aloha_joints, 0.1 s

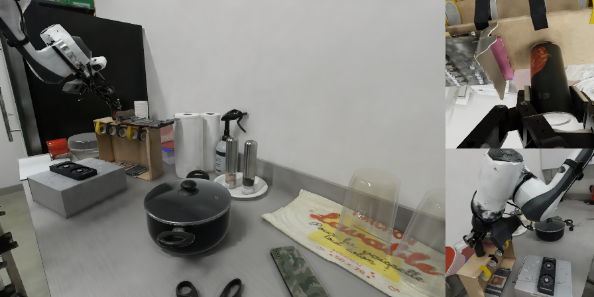R joints 32 32 3 -101 -54 161 71, 633 447 310, 58 13 -80, -21 98 0, 41. Camera 270 -605 441, 68 67 -30, 71 -70 3
[0.565, 0.554, 0.051, -1.769, -0.947, 2.803, 1.232, 0.49]

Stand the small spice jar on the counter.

[0.573, 0.383, 0.048, -1.967, -0.982, 2.816, 1.276, 0.02]
